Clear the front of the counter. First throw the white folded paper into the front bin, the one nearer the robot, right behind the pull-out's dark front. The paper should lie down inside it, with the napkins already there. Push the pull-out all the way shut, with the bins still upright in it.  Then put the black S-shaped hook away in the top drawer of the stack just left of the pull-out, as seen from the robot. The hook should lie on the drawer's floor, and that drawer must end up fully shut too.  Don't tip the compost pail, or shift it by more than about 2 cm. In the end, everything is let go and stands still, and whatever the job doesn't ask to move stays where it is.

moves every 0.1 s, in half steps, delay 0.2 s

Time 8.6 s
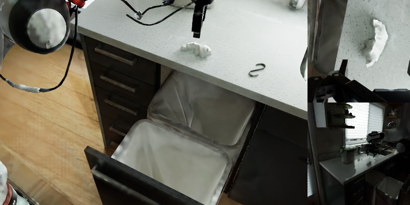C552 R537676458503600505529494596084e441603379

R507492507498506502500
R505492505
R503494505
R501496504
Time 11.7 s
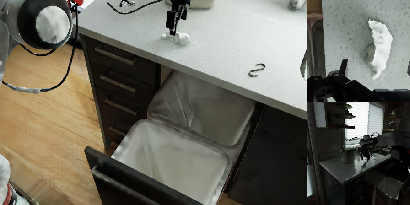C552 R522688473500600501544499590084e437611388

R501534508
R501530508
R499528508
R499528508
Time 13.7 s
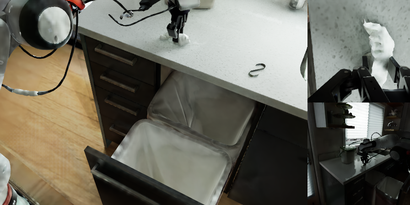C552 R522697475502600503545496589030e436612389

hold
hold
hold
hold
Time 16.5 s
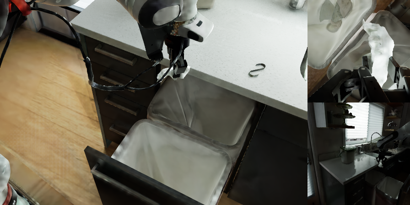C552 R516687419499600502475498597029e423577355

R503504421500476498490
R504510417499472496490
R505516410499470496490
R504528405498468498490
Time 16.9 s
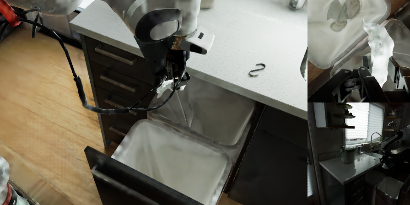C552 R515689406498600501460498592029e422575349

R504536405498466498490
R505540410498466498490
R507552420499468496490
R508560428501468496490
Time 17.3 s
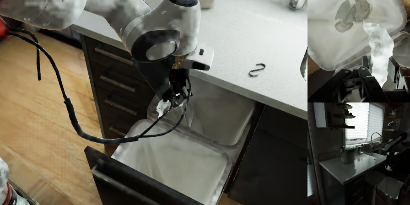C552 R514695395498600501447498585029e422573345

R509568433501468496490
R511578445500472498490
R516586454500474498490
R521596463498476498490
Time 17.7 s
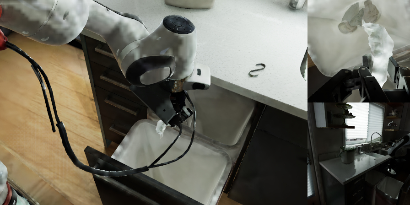C552 R513704385499600501433498574029e423574344

R524572476496484497490
R525578486496486497490
R526582492498486498490
R525594494498486498490
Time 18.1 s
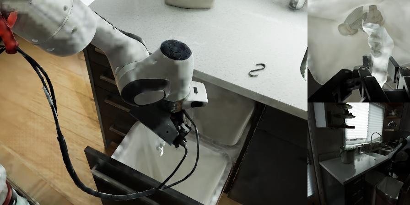C552 R512716380499600500425499566029e426576349

R528576493498490498490
R528582493498490498490
R529586497498490498490
R531596499500488498490
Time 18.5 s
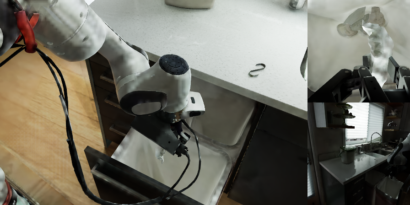C552 R511727380499600500420499560029e431580354

R533578499498492500490
R535584500498492500490
R538590502498490498490
R538598504500488498490
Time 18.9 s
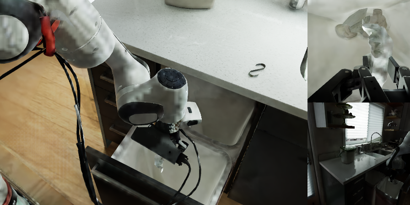C552 R510739379499600499416499554029e438586360

R536604504500488498490
R536606502500488498490
R536580504500492498540
R536554504500498498540
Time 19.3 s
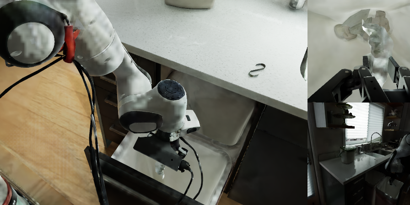C552 R510749379499600499413500549029e443592363

R535530506502500498540
R535516508502502498540
R533510508502502498539
R530512505502504498531
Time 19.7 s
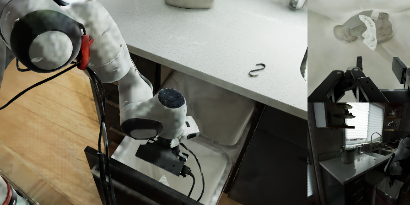C552 R511755378499600498411500546053e448596365

R524512504502504500523
R514512502502502500515
R506510501500500500507
R500504502
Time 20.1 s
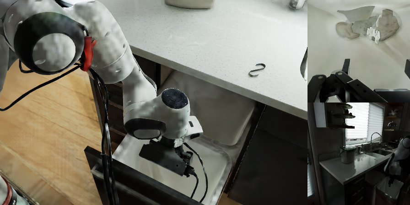C552 R515755379500600499412500548084e449598365

hold
R498496502
R498494502
R498494500
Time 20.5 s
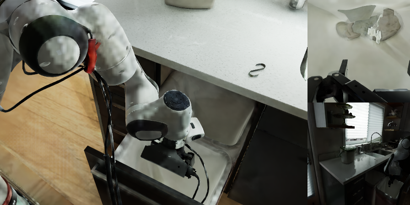C552 R515757379500600499412500547084e449598365

R498496500
R498496500
R496456497
R495416493
R490374488
R477342480501502504500
R459330469501504508500
R446330458502504511500
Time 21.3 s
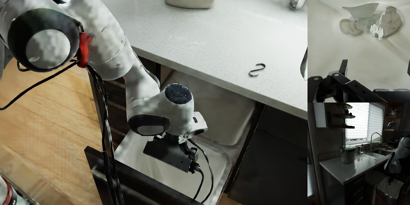C552 R518745379502600499411502546084e444592362

R432338444504504513491
R426346435504504513491
R417356425506504515485
R412362420506504515492
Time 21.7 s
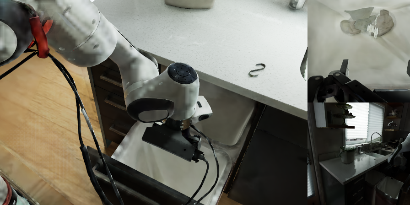C552 R515722374498600501411498546075e431579350

R412374420508504515487
R414382422506504515494
R431418442504502511495
R449452463501502506500
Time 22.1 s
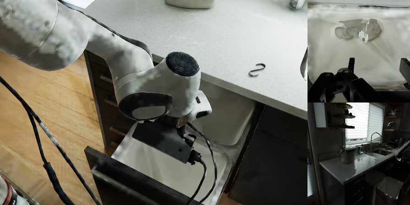C552 R507703364492600504412491546060e419571333

R465482480
R472500485495502503500
R478506486495504505500
R482504487495504503500
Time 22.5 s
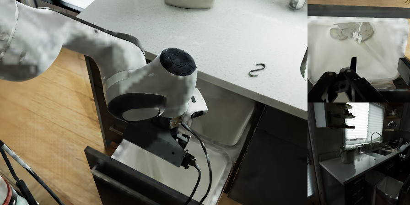C552 R503697361490599507412488546060e412569325

R488500490
R491498492
R495496495
R496496497
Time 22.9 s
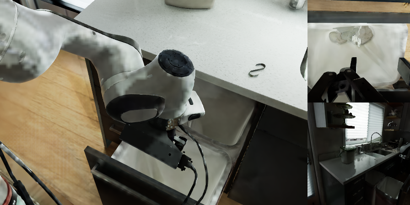C552 R501698359489599505413488547060e411569324

R500496498
hold
hold
hold
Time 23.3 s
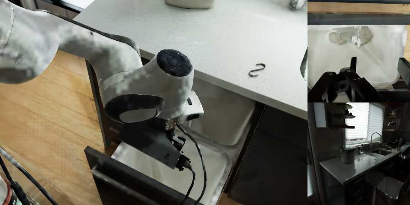C552 R501697359489599506413488548060e411569323

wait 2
R484502475502498502493
R466504452503498505493
R459504444505498505495
R450500435509498506491
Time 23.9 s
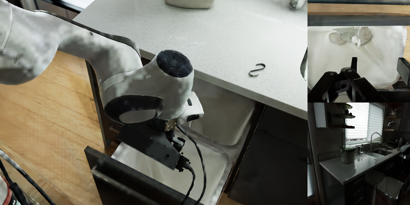C552 R499698355487599505413487548053e409569321

R445496432511496506490
R439496429513496506493
R454496448511496504500
R452500449512496502491
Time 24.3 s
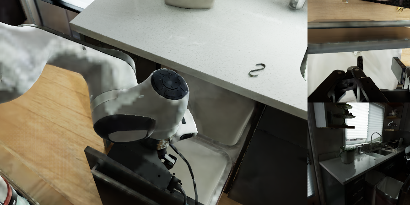C552 R492698345484598507414482548044e405569316

R450506447511496504491
R444512436511494504491
R458508450510496504500
R469532466510496502500
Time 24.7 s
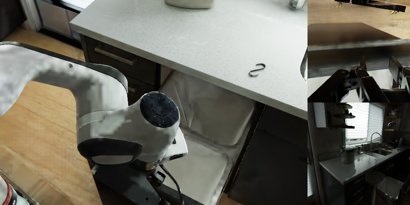C552 R485699336481597511415478548035e399570310

R479556480508496501500
R483578483506494501500
R497598493504496499500
R509608506
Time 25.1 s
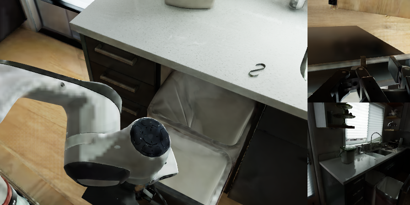C552 R479706331478596516415473546035e400570309

R519610509
R527604509
R530598505492496497500
R534572504490496496500
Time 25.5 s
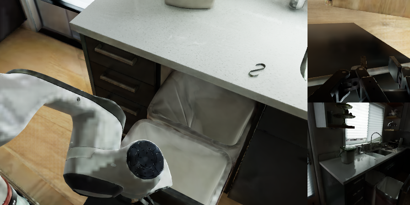C552 R478717334478595520416471545035e408570315

R540548503490496496500
R544526503493496495500
R543514507495498493500
R541510511495498493500
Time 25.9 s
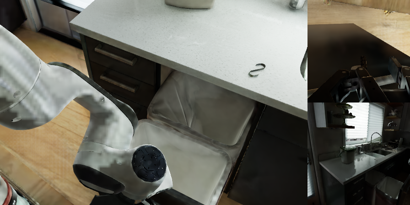C552 R479725337477596518416471545035e418570326

R536510514497498495500
R536510516497498495500
R535510520497498495500
R545508536497498495500
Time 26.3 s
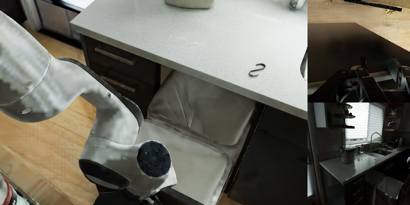C552 R481725338477596517415471545035e421571329

R552506551497498493500
R561504569499498494500
R569502585499498494500
R577500598501498492500
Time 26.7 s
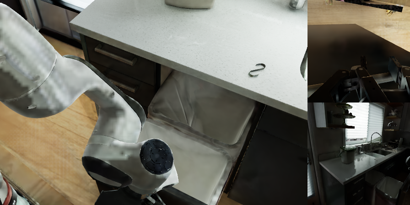C552 R483726341477596516415472545035e423572333

R581500609504498490500
R573500594503500492500
R575500598506500491500
R574500600508500489500
